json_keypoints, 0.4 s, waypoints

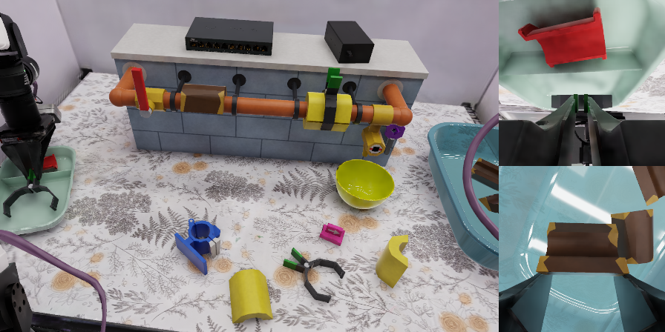R 309 -442 79, 54 25 -81, 45 -89 1, 70. L 297 446 48, -27 -11 -96, 33 -94 2, 14. Camera -113 2 519, 72 5 -69, 11 -99 4
{"right": {"points": [244.8, -473.0, 175.7, 289.1, -402.3, 78.4, 329.2, -482.7, 79.7]}, "left": {"points": [329.8, 459.6, 162.4, 302.5, 430.0, 48.1, 291.5, 461.9, 47.5]}}

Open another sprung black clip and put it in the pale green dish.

{"right": {"points": [247.4, -469.0, 130.3, 298.5, -413.3, 33.9, 321.1, -457.6, 33.0]}, "left": {"points": [333.5, 464.6, 139.1, 288.7, 437.4, 30.7, 282.0, 456.2, 30.6]}}
